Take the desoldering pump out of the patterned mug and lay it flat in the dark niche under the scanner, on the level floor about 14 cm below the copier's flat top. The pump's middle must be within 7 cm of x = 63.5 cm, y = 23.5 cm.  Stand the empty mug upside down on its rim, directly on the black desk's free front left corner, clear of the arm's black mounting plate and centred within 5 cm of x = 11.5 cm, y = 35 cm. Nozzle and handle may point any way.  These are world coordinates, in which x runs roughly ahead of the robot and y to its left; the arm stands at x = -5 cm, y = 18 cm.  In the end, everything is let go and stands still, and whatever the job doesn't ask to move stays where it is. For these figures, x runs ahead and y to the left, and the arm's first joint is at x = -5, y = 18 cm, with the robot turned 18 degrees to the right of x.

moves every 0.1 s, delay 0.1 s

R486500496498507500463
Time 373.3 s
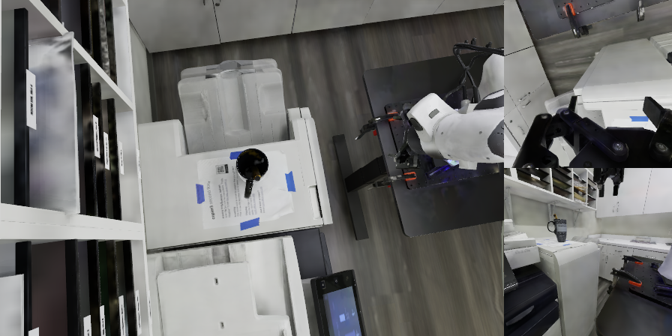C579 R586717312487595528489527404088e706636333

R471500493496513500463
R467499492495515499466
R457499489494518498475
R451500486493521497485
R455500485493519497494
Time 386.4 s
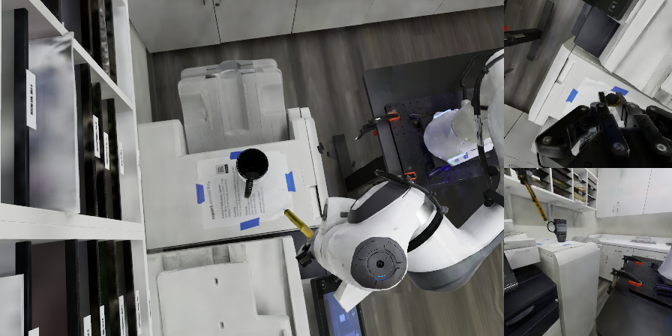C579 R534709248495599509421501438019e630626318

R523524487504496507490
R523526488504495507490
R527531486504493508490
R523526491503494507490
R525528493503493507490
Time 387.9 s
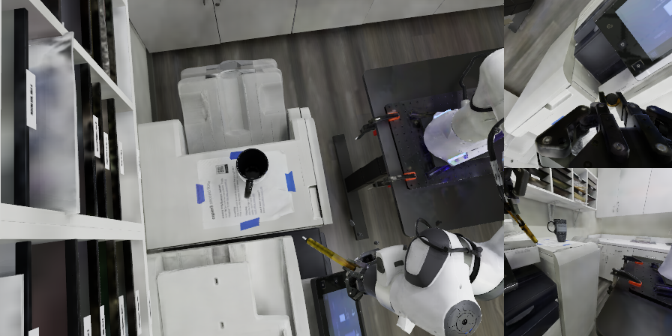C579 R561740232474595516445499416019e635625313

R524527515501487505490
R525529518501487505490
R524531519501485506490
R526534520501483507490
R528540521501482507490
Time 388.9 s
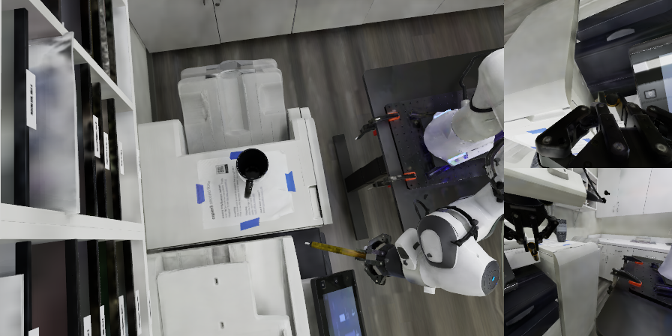C579 R574763238452587508480498402019e635626312

R514551513500485506490
R510553513500486508490
R507548513501488508490
R501548513502490510490
R495548511502490512490
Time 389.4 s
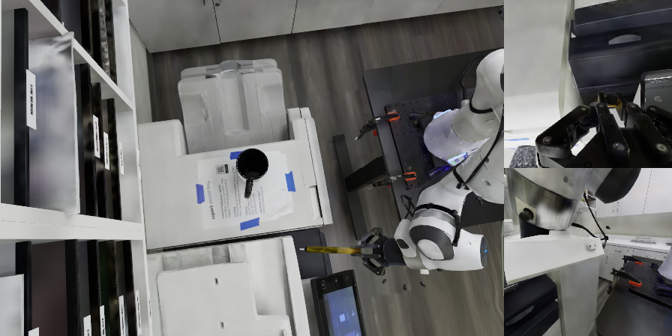C579 R574780241438578497500497400019e623632306

R493543509501491512490
R487544507501492512490
R483545507501493512490
R481543507501493512490e457543484
R477543506502494511490e455547489
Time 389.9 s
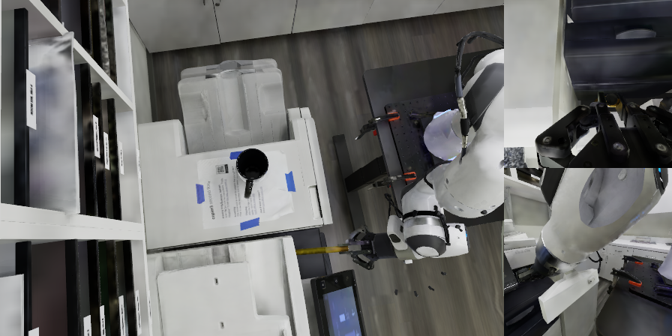C579 R565792241423563490511497401019e611644299

R474542505502495510490
R475538506502496507490
R470533504502498505490e463541506
R467528503502499504490e465537512
R473521504503499502490
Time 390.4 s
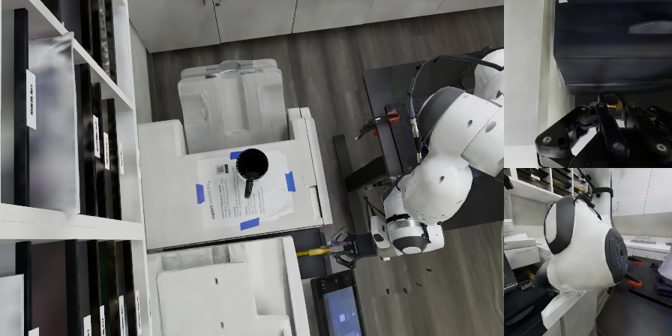C579 R552801239415551485515497401020e599657296

R473518502504499500490
R477515501504499499490e477522520
R480512500505499499490e479519521
R484512502505499498490
R488513504505499498490
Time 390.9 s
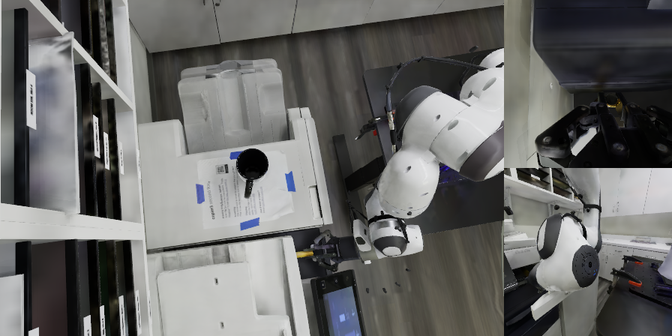C579 R540803237413548486513496401020e592665300

R492512504505498498490
R497511503505498497490e487513517
R500511504505497497490e487512518
R500510505505498497490
R502511508505498497490
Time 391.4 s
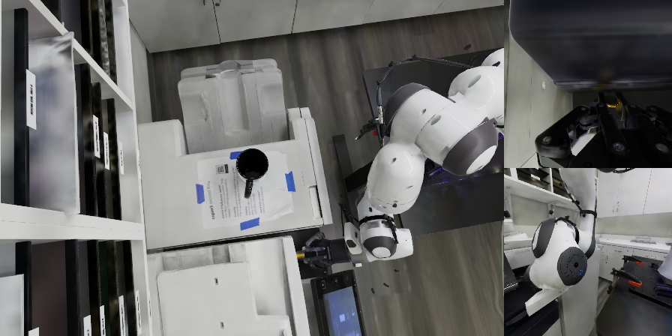C579 R534804235413547487513496401020e588669303

R506512507505498498490
R506512507505498500490
R506512507505497500490e491512510
R506512507505497499490e491512511
R506511507505498498514
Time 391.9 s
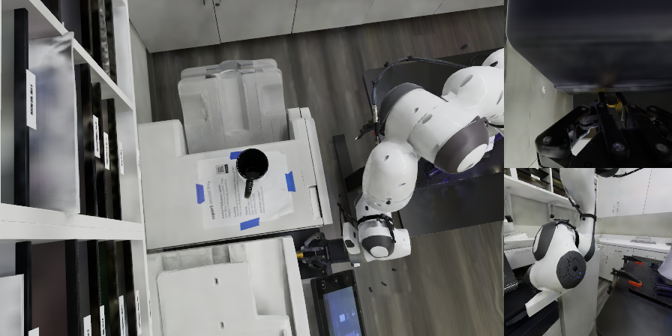C579 R534806235412546487513496401019e586672305

R506509507505498498512
R506507507505498498512
R508507507505497498506
R510508508505497497500
R511507507504497497500
